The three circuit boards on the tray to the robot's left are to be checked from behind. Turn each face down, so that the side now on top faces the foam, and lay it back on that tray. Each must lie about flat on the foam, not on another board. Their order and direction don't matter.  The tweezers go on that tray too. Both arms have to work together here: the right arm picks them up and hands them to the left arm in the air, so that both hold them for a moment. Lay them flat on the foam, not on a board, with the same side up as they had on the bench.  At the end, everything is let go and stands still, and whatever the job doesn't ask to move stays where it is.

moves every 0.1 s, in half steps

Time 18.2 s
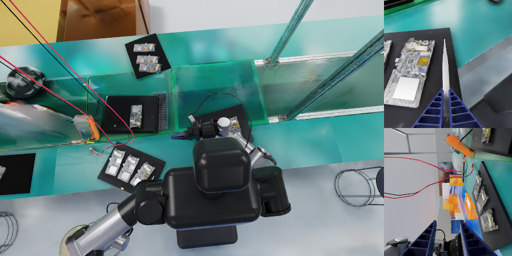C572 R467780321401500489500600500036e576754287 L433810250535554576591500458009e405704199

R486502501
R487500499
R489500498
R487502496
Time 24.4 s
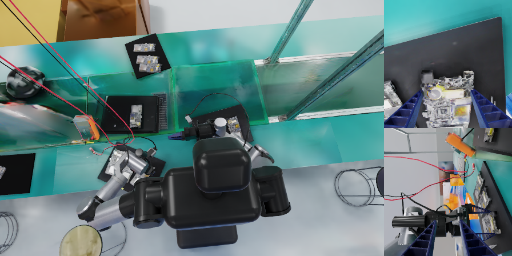C572 R463780320401500489500600500036e573753289 L430821283504600506583500445071e400728227

Re507496507 L501500501501500499460
Re507496507 L502470504500500500460
L502440507
L500448511
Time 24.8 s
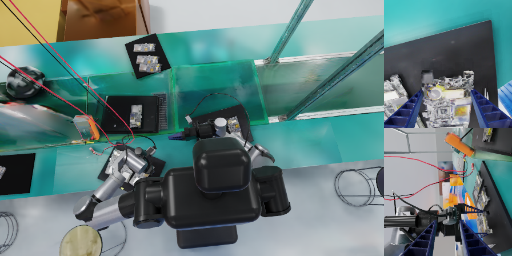C572 R463781320401500489500600500036e574753289 L430814283504600505583499445071e398725229

R499496501 L505456527503492500490
L510450539500480500490
L511442551503478500490
L514452559503478500490
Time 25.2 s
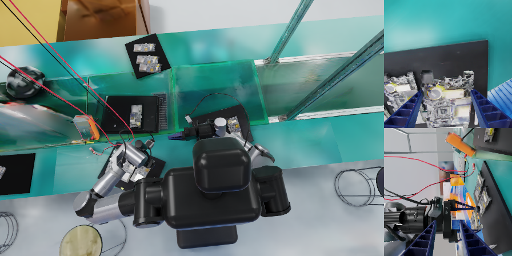C572 R463780320401499489499600500036e574753289 L432804291503600505590499457071e398726235

L514460565503478500490
L516464566503476500490
Re509494508 L509480538500486500490
Re510494509 L510480539500486500490e494482551
